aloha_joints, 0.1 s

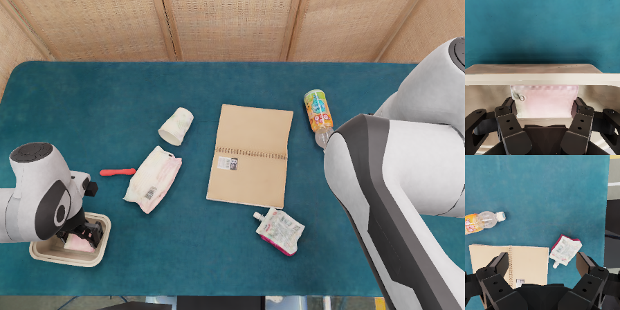R joints -6 -30 7 -148 4 119 44, 380 -235 293, 0 0 -100, -100 0 0, 85. L joints 9 7 15 -163 17 147 -33, 226 380 20, -40 3 -92, -6 -100 0, 62. Camera 169 -10 868, 36 2 -93, 8 -100 1
[0.150, 0.117, 0.262, -2.839, 0.292, 2.569, -0.581, 0.73, -0.105, -0.517, 0.129, -2.588, 0.072, 2.070, 0.768, 1.00]

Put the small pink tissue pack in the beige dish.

[0.153, 0.127, 0.265, -2.825, 0.291, 2.561, -0.578, 0.58, -0.105, -0.517, 0.129, -2.588, 0.072, 2.070, 0.768, 1.00]
